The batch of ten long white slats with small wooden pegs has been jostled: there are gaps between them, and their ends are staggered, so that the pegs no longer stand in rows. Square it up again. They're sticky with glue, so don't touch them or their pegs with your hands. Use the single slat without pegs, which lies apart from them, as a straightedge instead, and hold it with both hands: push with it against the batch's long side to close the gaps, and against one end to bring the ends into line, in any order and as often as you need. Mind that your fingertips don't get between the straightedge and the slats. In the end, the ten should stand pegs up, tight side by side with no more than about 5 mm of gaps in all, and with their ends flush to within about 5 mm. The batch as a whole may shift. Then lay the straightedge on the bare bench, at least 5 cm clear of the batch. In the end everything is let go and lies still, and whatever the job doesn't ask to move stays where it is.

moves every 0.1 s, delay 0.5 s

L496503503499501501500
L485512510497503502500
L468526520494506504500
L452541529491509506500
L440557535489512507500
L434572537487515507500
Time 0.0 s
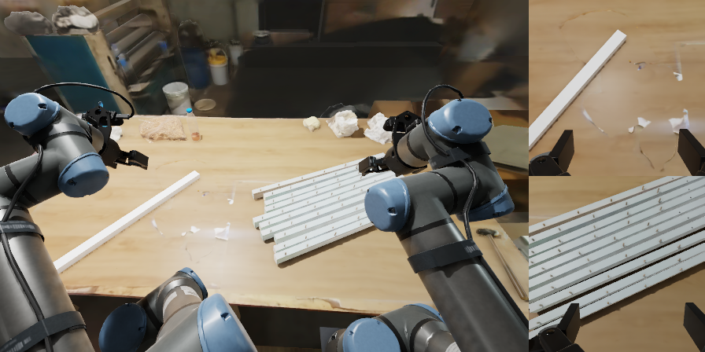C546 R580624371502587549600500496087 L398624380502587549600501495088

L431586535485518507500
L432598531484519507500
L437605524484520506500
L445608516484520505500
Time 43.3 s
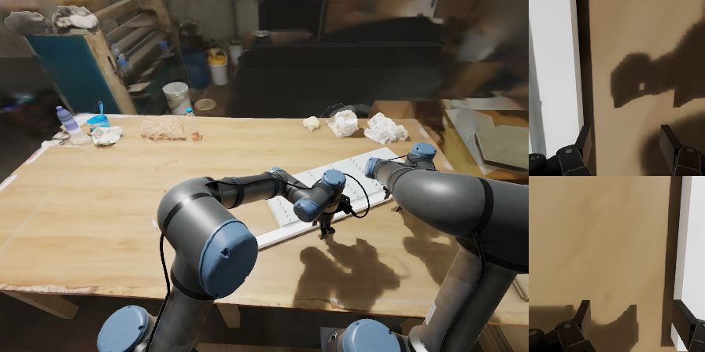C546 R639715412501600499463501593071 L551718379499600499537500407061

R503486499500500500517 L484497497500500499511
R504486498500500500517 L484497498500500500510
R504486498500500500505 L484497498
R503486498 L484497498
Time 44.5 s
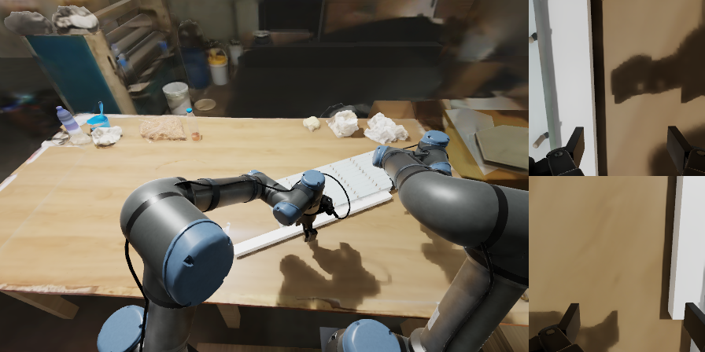C546 R642701410501600499463501593088 L534715376499600499537499407072

R503489499 L483500501
R503490498 L483499501
R502492499 L487499501
R502493499 L487499501
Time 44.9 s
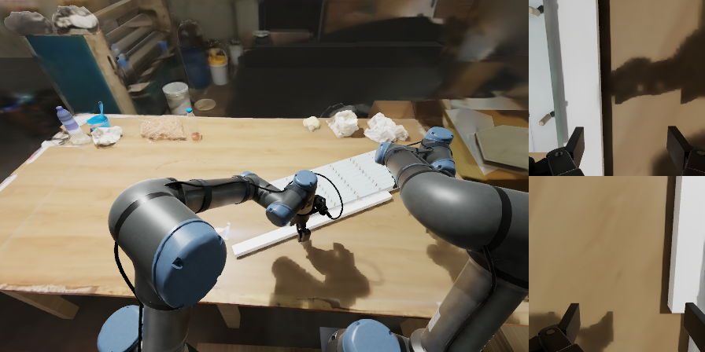C546 R643698409501600499463501593088 L528715376499600499537499407072

R501494500 L487501502
R502494499 L484501503
R502495500 L486501504
R502495500 L487500503
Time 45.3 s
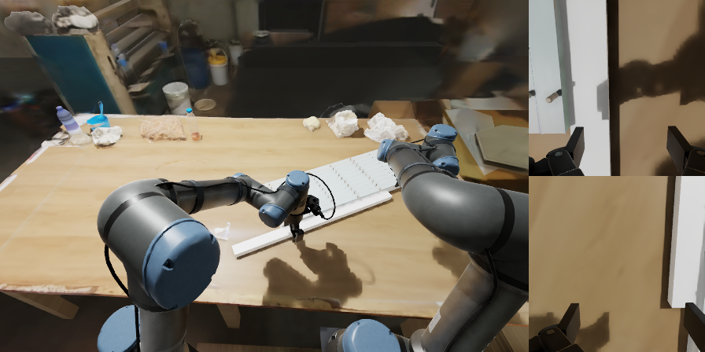C546 R643694409501600499463501593088 L522715376499600499537499407072

R501496500 L489500503
R501496499 L490500502
R501496500 L491500502
R501496500 L493499501
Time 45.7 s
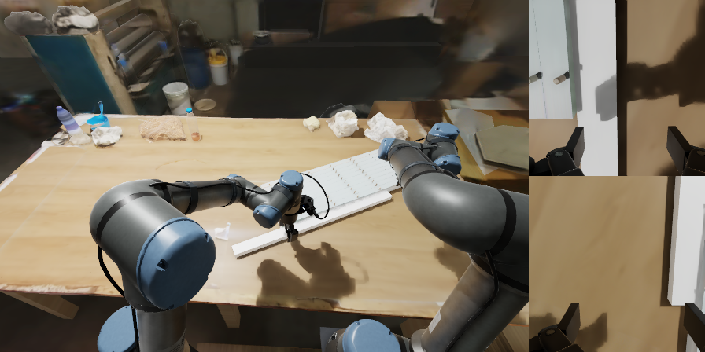C546 R644693408501600499463501593088 L517716376499600499537499407072

R501497500 L494500502
L494500502
L494501502
L494500501
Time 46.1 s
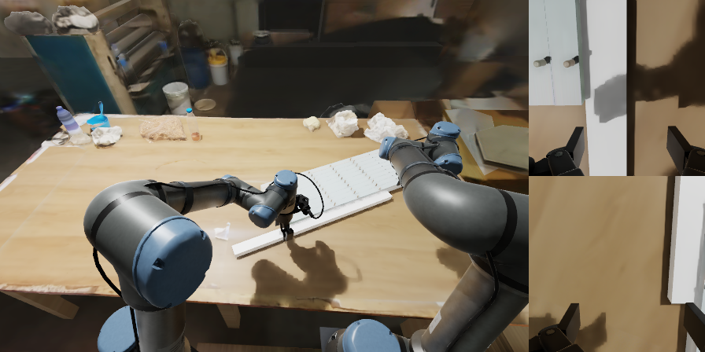C546 R644692408501600499463501593088 L513716377499600499537499407072

L495500502
L495500502
L496500501
L496500501
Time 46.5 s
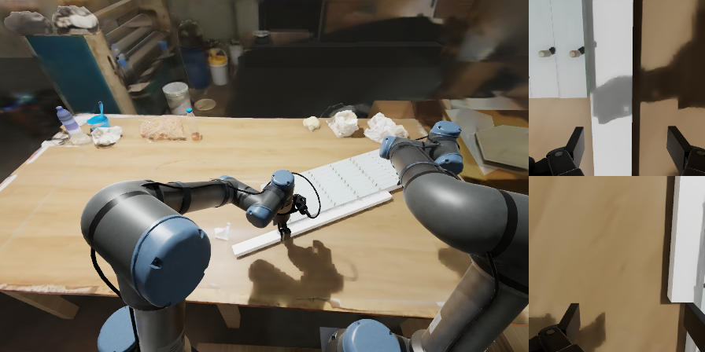C546 R644691408501600499463501593088 L511717378500600499537499407072

L496500501
L497500501
L497500501
L497499501
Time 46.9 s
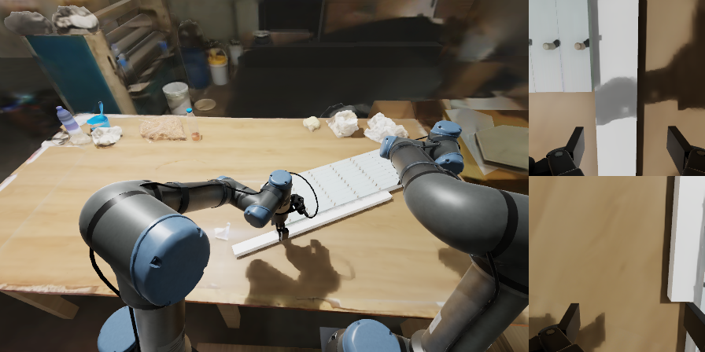C546 R644691408501600499463501593088 L509717378500600499537499407072

L497499501
L497499500
L498500501
L497500501
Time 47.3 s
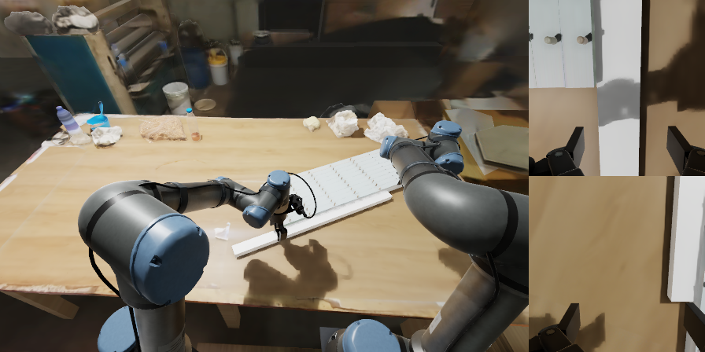C546 R644691408501600499463501593088 L508718379500600499537499407072

L498501502
L497501501
L498501501
L498501500
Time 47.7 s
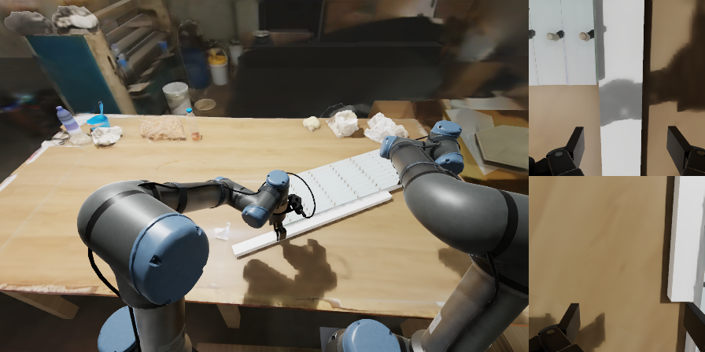C546 R644691408501600499463501593088 L507718379500600499537499407072

hold
hold
hold
hold
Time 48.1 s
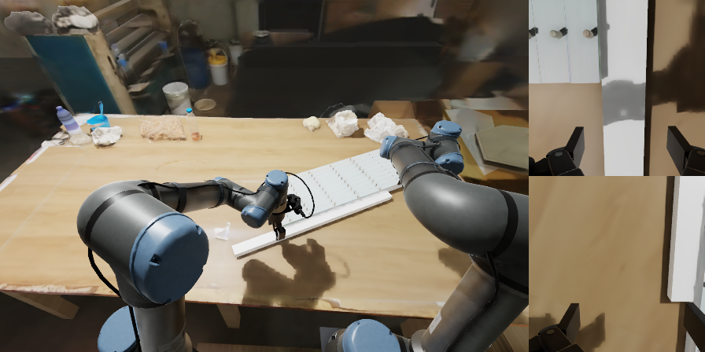C546 R644691408501600499463501593088 L507718379500600499537499407072

L500506500
L500512500
L500517500
L500517499
L500517499
L500515499
L500511499500500500493
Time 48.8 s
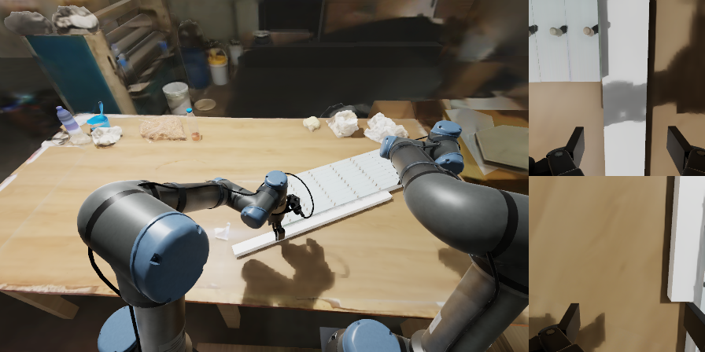C546 R644691408501600499463501593088 L506719379500600500537500407072

L500507499500500500493
L500505499500500500486
L501503499500500500493
L501502499500500500460
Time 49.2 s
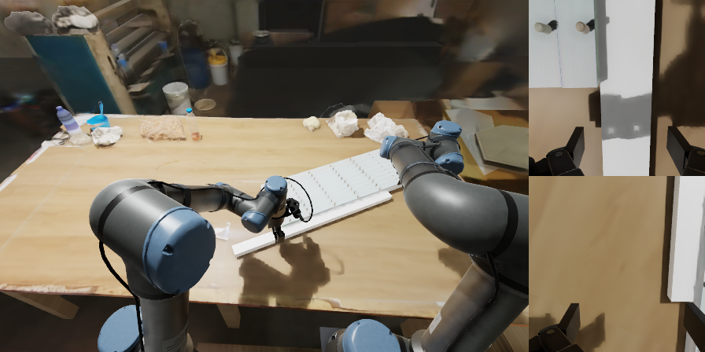C546 R644691408501600499463501593088 L506725379500600500537500407072

L500501499500500500460
L500501499500500500460
L500501499500500500460
L500500499500500500460
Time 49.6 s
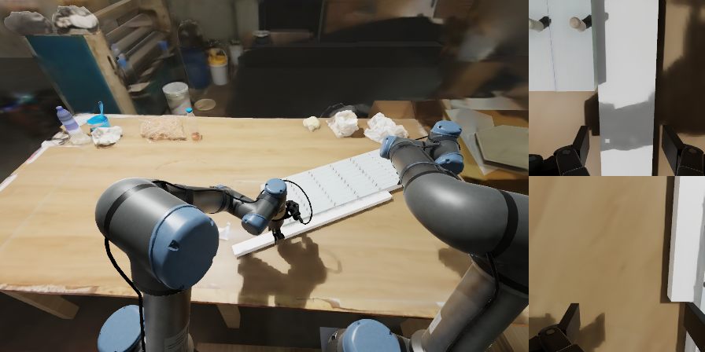C546 R644691408501600499463501593088 L506727379500600500537500407061

L501500499500500500460
hold
hold
hold
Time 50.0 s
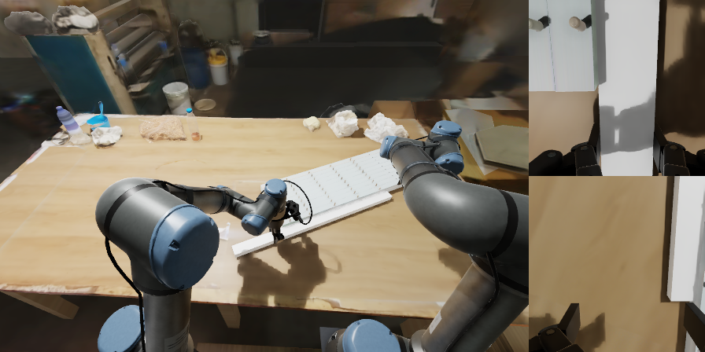C546 R644691408501600499463501593088 L506728379500600500537500407044

hold
L502499495
L503499492
L505499487
L506499485
L507499483
L505499488
L505499489
L505499489
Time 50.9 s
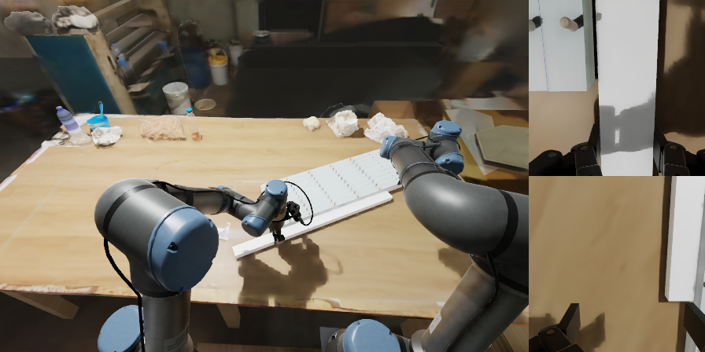C546 R644691408501600499463501593088 L507728378500600500537500407044

L506499487
L505499489
L505499490
L504499491
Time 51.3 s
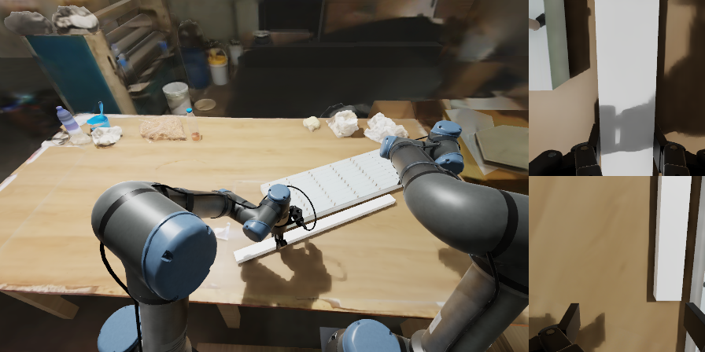C546 R644691408501600499463501593088 L509728373499600500537500407044

L504499492
L503498493
L503499494
L503499494
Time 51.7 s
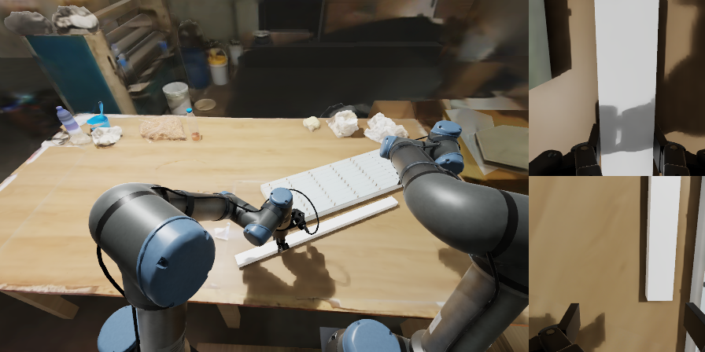C546 R644691408501600499463501593088 L510728369500600500537500407044

L503499495
L503499495
L503499495
L502499495
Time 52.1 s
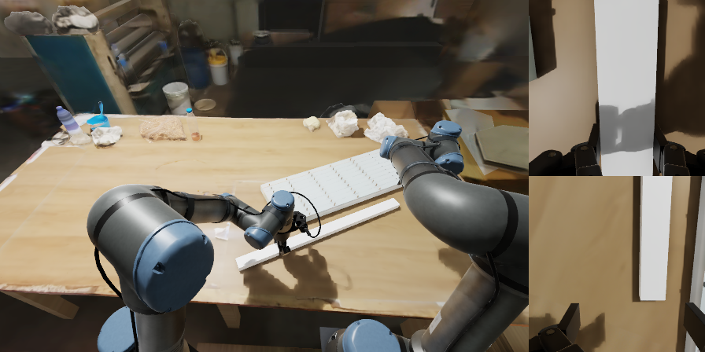C546 R644691408501600499463501593088 L511728366499600500537500407044

L502499496
L502499497
L502499497
L502499497
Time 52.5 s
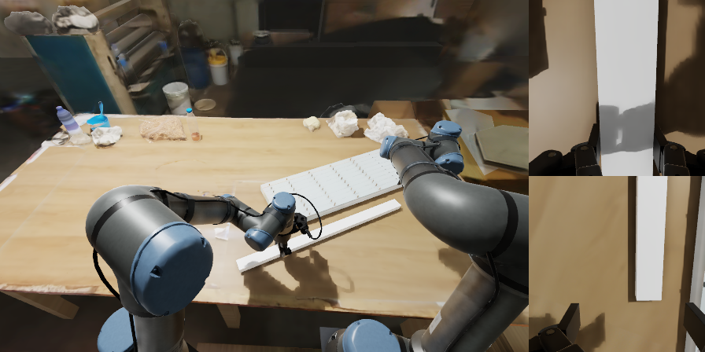C546 R644691408501600499463501593088 L512728364500600500537500407044

L502499497
L502499498
L502499498
L502499497
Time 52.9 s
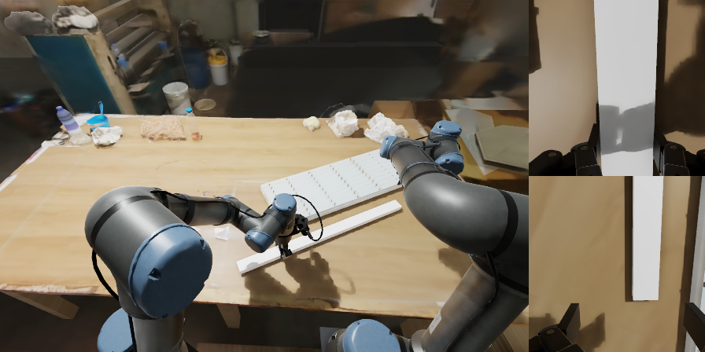C546 R644691408501600499463501593087 L512728363499600500537500407044

L502499497
L502499497
L501499498
L501500497
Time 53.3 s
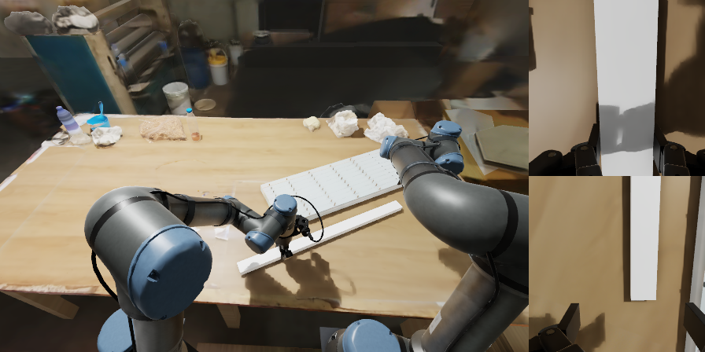C546 R644691408501600499463501593087 L513728362500600500537500407044

L501500497
L502500497
L501500498
hold
hold
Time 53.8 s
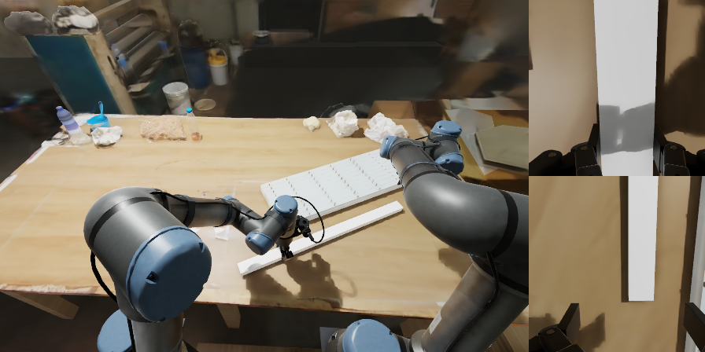C546 R644691408501600499463501593087 L513728361500600500537500407044

hold
L500499499500500500519
L500499500500500500519
L500498500500500500531
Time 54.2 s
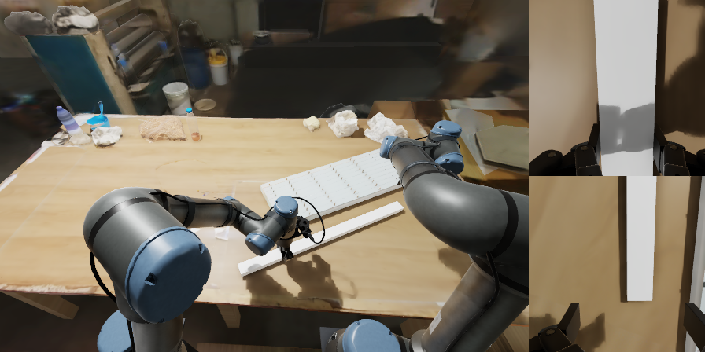C546 R644691408501600499463501593087 L514728361500600500537500407044

L501497500500500500524
L501484500500500500517
L501473501500500500506
L501454501500500499513
L501446501500500499507
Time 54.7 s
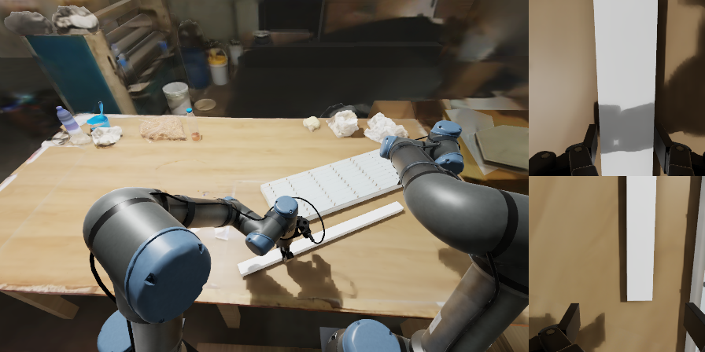C546 R644691408501600499463501593087 L513728360500600500537500407064

L501440501500500499507
L501444502
L500465502
L500485502
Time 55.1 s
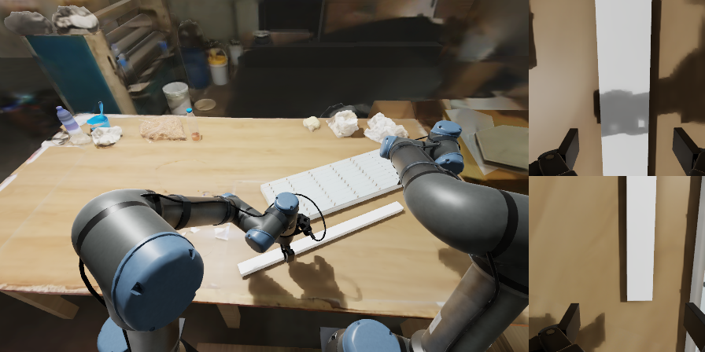C546 R644691408501600499463501593087 L513721360499600500537500407081

hold
hold
hold
hold
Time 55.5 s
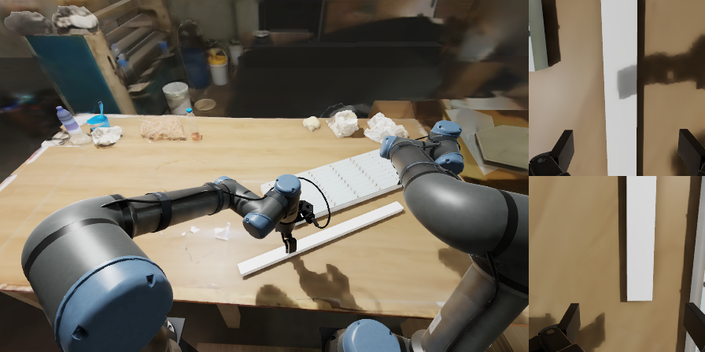C546 R644691408501600499463501593087 L514702360500600499537499407088

hold
hold
hold
hold
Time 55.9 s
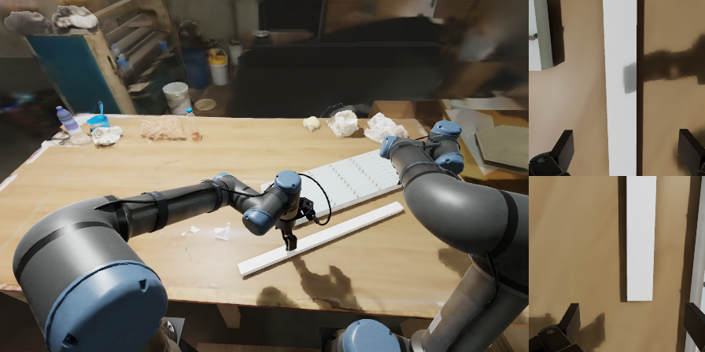C546 R644691408501600499463501593087 L514700360500600499537499407088

hold
hold
hold
hold
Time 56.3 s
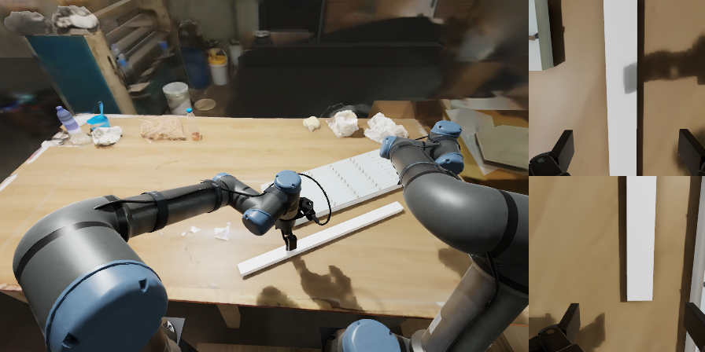C546 R644691408501600499463501593087 L514700360500600499537499407088

hold
hold
hold
hold
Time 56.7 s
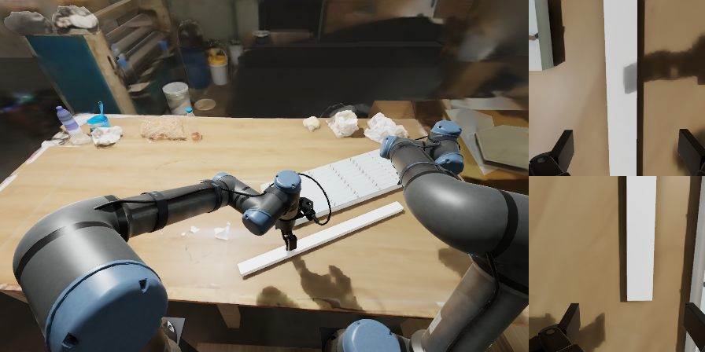C546 R644691408501600499463501593087 L514700360500600499537499407088

done
